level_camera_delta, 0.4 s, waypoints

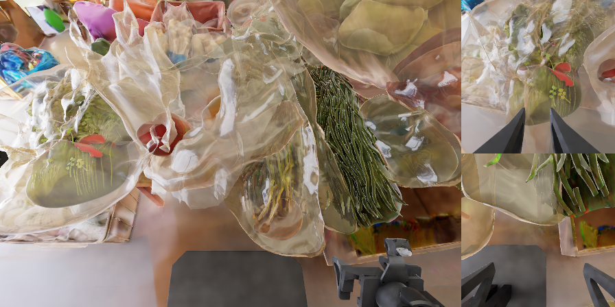R 276 498 16, 0 80 60, 100 0 0, 100. L -418 313 170, -12 73 67, 98 0 18, 28. Base. Camera 533, 0 87 50, 100 0 0

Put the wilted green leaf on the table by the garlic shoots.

R500500500500500500499 L500500500500500500501 B508484500
